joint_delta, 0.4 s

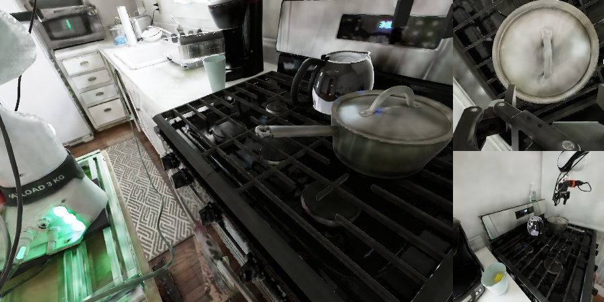R joints -34 18 6 -93 -3 113 2, 579 -319 265, 2 -3 -100, 48 88 -1, 88. Camera 153 -471 360, 37 70 -61, 83 -54 -12

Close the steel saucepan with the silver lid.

R501516501522504479499499
